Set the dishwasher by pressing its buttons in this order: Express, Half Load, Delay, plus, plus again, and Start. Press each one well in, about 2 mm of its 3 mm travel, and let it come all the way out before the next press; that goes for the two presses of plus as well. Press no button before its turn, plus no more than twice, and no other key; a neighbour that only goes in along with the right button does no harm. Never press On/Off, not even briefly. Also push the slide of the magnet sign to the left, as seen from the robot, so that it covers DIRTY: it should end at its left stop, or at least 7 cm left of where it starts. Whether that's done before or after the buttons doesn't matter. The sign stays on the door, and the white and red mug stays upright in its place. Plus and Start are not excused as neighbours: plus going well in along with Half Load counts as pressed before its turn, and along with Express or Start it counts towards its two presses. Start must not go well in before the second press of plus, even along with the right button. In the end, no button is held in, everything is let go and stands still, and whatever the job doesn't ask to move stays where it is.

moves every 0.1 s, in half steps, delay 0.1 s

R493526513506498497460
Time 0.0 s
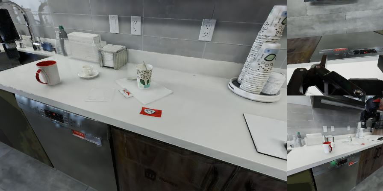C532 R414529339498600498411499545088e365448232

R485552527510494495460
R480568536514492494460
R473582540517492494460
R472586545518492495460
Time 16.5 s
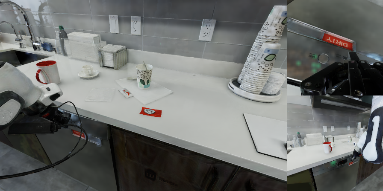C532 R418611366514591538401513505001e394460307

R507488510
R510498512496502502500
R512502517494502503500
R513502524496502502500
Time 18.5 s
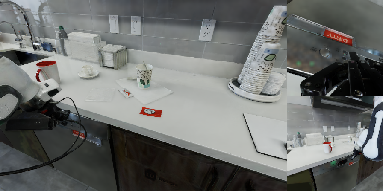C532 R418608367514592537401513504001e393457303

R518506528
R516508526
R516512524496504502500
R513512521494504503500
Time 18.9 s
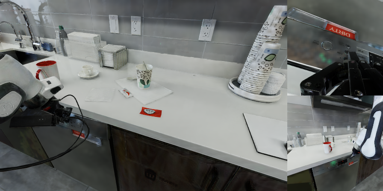C532 R419608370514591538401513505001e393457304

R512512517494504503500
R512512514497504503500
R501512490497504503500
R492512465497504503500
R517518447494504500500
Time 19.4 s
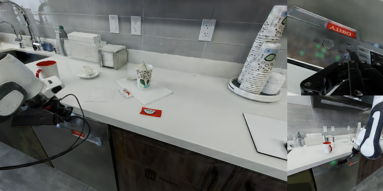C532 R419608369514592538401513504001e393457304

R539520441494504497500
R556518446497504494500
R559514457497502494500
R546520480
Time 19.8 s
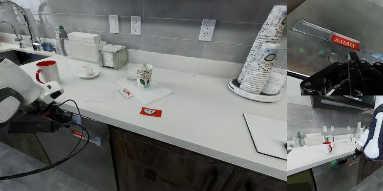C532 R423610362516592536401515506001e394458304

R533524500
R522524512
R521520522
R521516525
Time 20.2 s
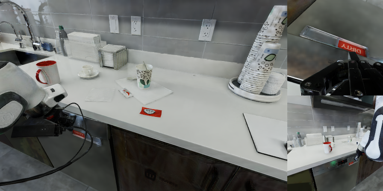C532 R426612360517592535401516506001e396459305

R519512523
R518510522
R518510522
R516510518
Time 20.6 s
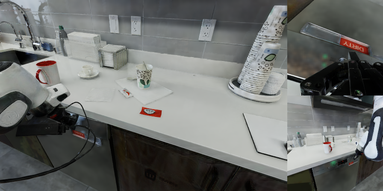C532 R428612363517592535401516506001e397460306

R516510518
R516510518
R513510515
R512512511
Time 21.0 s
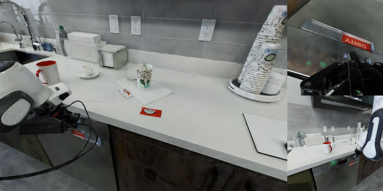C532 R429612365518592536402517506001e397461307

R510512507
R510512507
R510512507
R510510507
R510510507
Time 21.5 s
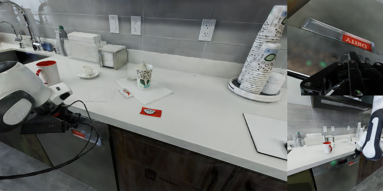C532 R429613366517592535402516506001e398461307

R507506504
R506502505
R504500507
R502498507
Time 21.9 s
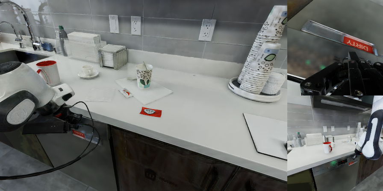C532 R430614365517593534401516506001e399461307

R502498507
R502496507
R502496507
R502496507
R502496507
R502496507
R502496507
R492496485
R483496460
R500518445501504499500
R516538430500508500500
R520542431497508500500
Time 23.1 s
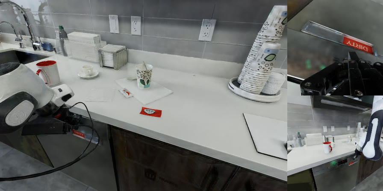C532 R430614364517592535401516507001e399462308

R536554438496510502500
R547558450496510502500
R540548463497508500500
R548552481497510500500
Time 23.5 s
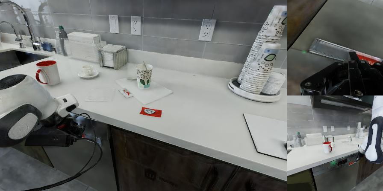C532 R437622357518593532402515512001e405468312

R552556494497510500500
R541546497497508500500
R524532492497506500500
R507520484
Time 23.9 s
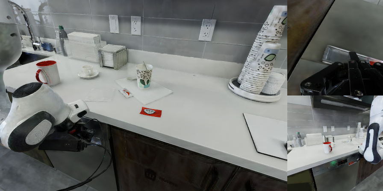C532 R445629359520593531402516515001e410474315

R494510480
R492502479
R492500479
R492498479
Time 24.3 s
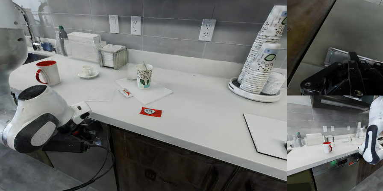C532 R445630359520593531402516515001e411475316

R491498480
R491498480
R493498490
R497496503
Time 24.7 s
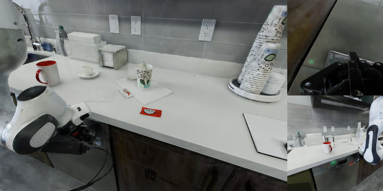C532 R445630358520593530403516516001e411475316

R502494516
R505494521
R508494527
R509494531
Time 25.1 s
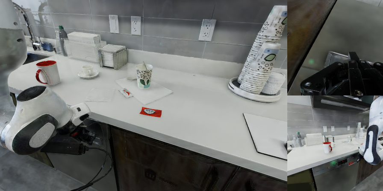C532 R445630358520593530403516516001e411475316

R508496527
R505498521
R503496517
R503496517
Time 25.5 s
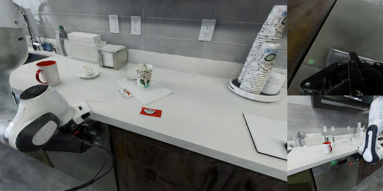C532 R446630359520593530403516516001e411475316

R491496522501500501500
R478496526
R460496534502500504500
R447494538
R441492543503500506500
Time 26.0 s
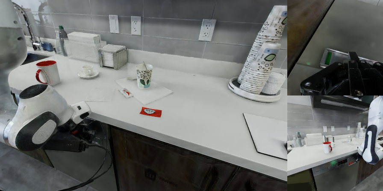C532 R442631361518594529402514516001e409475317

R438490543504500504500e476492505
R442488541504500504500
R445486541506500503500
R454484537
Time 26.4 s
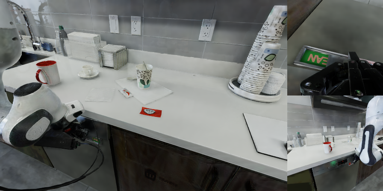C532 R432632365515594530402510517001e406476318

R460482534504498501500
R468482531
R477482528
R489480523
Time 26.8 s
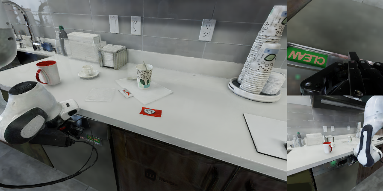C532 R426632367513594530402509515001e404476319

R495480520
R496480493
R490480466
R483456448506508500500
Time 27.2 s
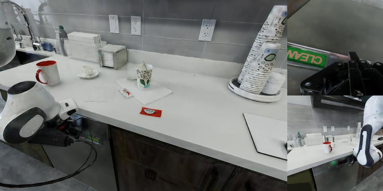C532 R425632367513594531402509515001e403475319

R477432431506514503500
R477404434504518504540
R481382441504522504540
R486368454504522504540
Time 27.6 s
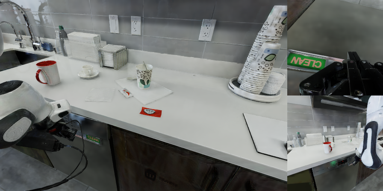C532 R422624359514594532403506522012e401468313

R486364459503522506540
R490396466502516504540
R493428472500510503540
R496462475499506501540
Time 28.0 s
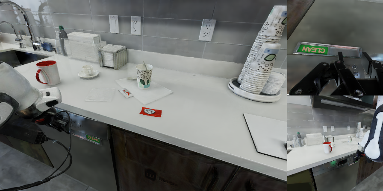C532 R421609357514593533405504530046e396456301

R499484480499504501540
R501492484497504500534
R501494487497502500525
R503494491499502499517
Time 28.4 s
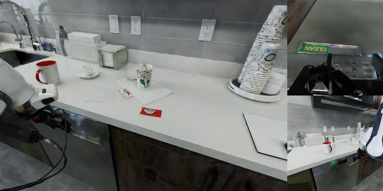C532 R420608355514594532405503532080e395454297

R503492494500498500508
R504494496
R503496497
hold
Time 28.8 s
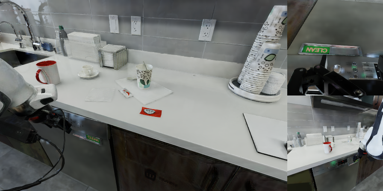C532 R421607354514594532405503532088e395453296

hold
R497502503
hold
hold
